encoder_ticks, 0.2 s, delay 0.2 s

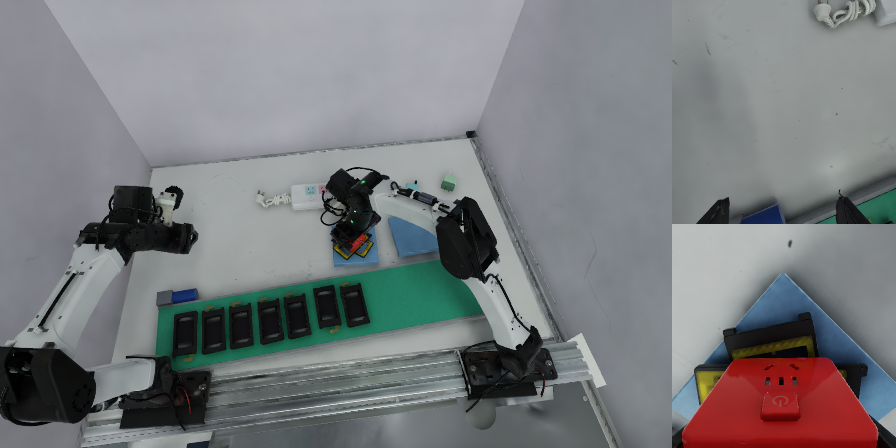R joints 43 135 114 -59 0 0, 367 -63 62, 12 11 -99, 68 -73 0, 86. L joints -6 70 60 -46 5 6, 313 353 205, 53 -14 -84, -24 -97 1, 63. Camera -180 -6 967, 55 -1 -84, -6 -100 -3
2533,3583,3343,1372,2050,2043,86,1982,2849,2729,1521,2106,2119,63

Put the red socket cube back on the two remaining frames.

2533,3577,3372,1347,2051,2043,86,1982,2849,2729,1521,2106,2119,63
